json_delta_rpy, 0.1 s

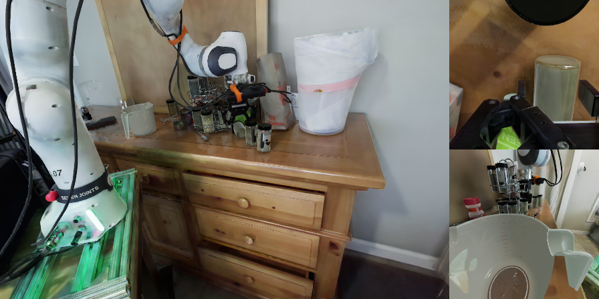R 515 177 24, -1 0 -100, -99 14 1, 59. Camera 230 -576 364, 24 85 -46, 94 -32 -11

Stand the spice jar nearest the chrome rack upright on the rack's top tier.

{}
